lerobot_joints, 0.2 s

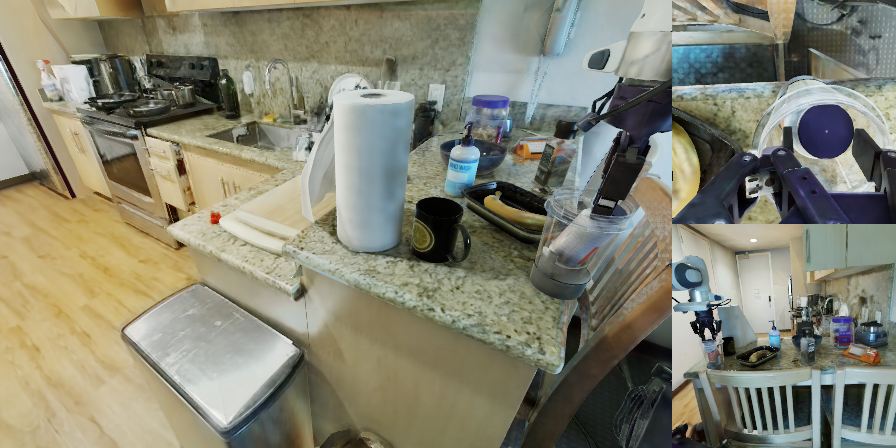R joints 8 -34 0 -146 0 112 -9, 364 46 154, -1 0 -100, -25 97 0, 48. Camera 266 594 381, 69 -51 -52, -60 -80 -2
{"j1.pos": 7.5, "j2.pos": -33.9, "j3.pos": -0.5, "j4.pos": -145.7, "j5.pos": 0.1, "j6.pos": 111.7, "j7.pos": -8.9, "grip.pos": 54}

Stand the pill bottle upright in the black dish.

{"j1.pos": 7.6, "j2.pos": -35.2, "j3.pos": -0.6, "j4.pos": -147.1, "j5.pos": 0.1, "j6.pos": 112.2, "j7.pos": -9.5, "grip.pos": 54}
